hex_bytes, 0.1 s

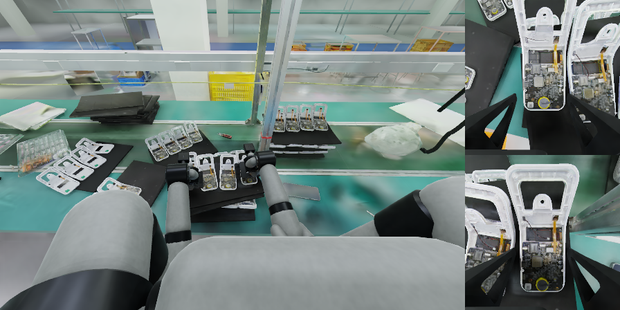R 69 607 478, -17 86 48, 98 8 20, 89. L -192 587 403, -14 86 48, 98 7 16, 89. Base. Camera 702, 0 72 70, 100 0 0

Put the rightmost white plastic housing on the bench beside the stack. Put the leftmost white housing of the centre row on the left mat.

8008008008008008000218038188027F08027FD037800800800
